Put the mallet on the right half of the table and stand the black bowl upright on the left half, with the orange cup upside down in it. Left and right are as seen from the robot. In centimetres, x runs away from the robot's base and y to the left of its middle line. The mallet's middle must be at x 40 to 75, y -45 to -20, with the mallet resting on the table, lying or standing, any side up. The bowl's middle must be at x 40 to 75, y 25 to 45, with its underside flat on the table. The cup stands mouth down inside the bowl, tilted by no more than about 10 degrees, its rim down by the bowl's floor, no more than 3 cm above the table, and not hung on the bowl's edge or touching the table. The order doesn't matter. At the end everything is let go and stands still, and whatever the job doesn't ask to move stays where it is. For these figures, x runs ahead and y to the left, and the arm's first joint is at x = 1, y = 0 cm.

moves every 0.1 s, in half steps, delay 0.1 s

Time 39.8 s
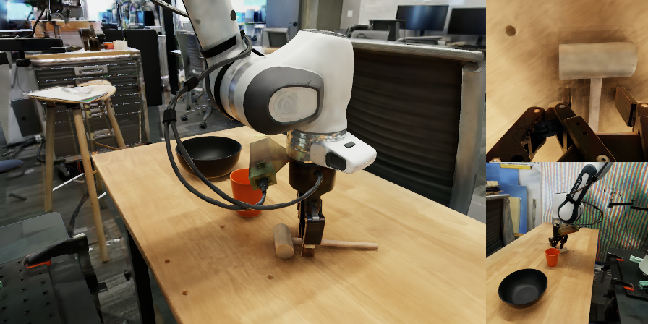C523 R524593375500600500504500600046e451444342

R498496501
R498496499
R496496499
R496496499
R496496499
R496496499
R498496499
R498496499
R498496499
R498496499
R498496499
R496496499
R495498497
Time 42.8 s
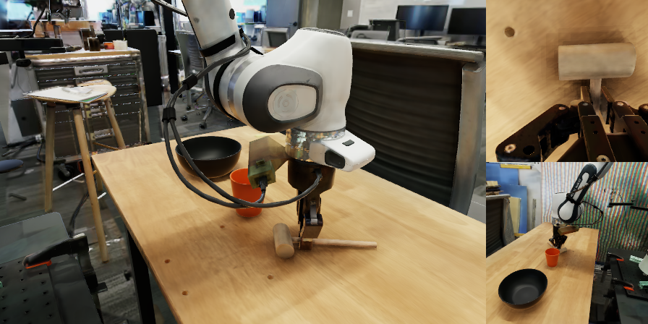C523 R523593376500600500504500600010e451443342

hold
hold
hold
R504482499
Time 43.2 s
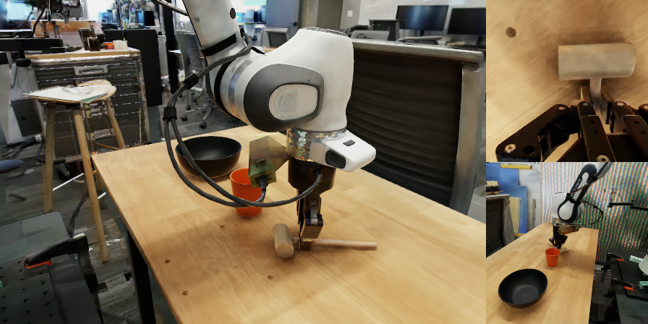C523 R523593375500600499504501600010e451443342

R504460499
R519438474
R535418448
R545428426
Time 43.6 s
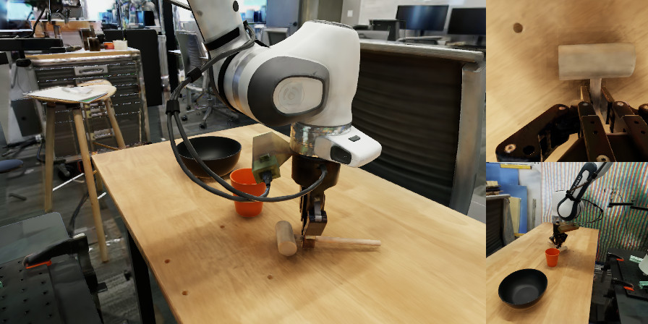C523 R525589373499600499504501600010e450442340

R550446415
R546468420
R543486425
R544496429
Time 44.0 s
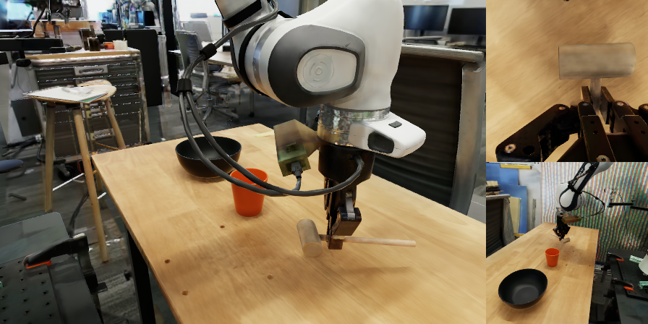C523 R532581360499600500505500600010e448439334

R545500433
R551510431499500498490
R552520435
R551526439
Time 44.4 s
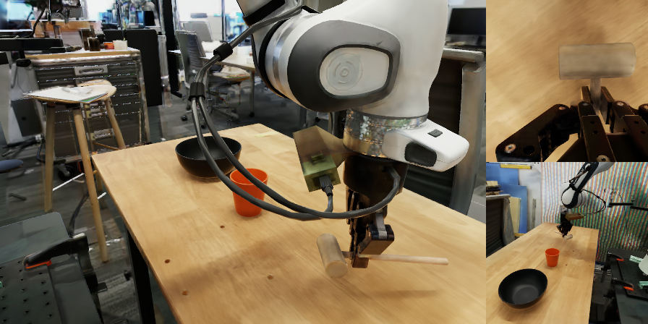C523 R538580349499600500505500600010e450439330

R540526459
R532534474
R524538489
R520542496
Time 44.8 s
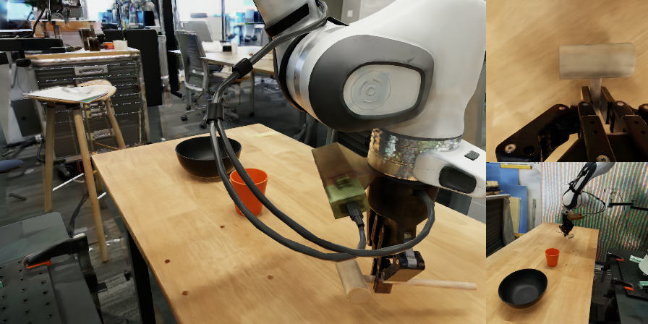C523 R542583341499600500505500600010e454442328

R518540499
R520536498
R522530498502498493490
R524528497502498491490
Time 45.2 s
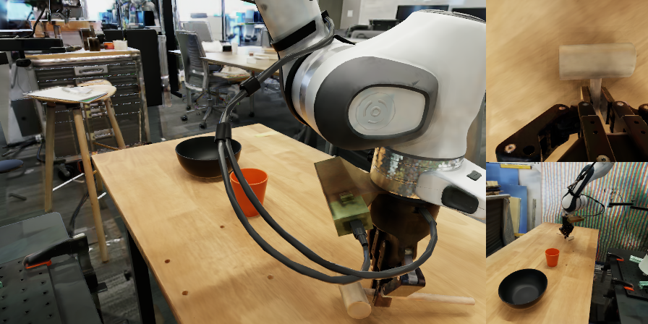C523 R543588340497600499505501600010e457445328

R522526498502498491490
R522526498502500493490
R521522502502500493490
R520516505502500493490
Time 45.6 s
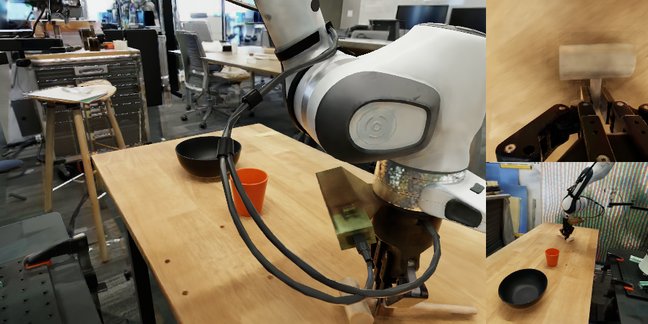C523 R543591338497600500504501600010e459446328

R521512507500500492490
R519510509500500492490
R517508510500500492490
R517508508500500492490
